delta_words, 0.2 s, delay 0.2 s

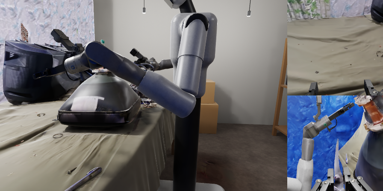R -53 56 1136, -49 -6 -87, -63 71 30, 14. L -378 79 738, -88 27 39, 40 -2 92, 72. Camera 359, 0 21 98, 100 0 0

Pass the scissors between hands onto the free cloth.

R right 9 up 41 near 44 tipnear 6 ccw 7 tipleft 3 close 14
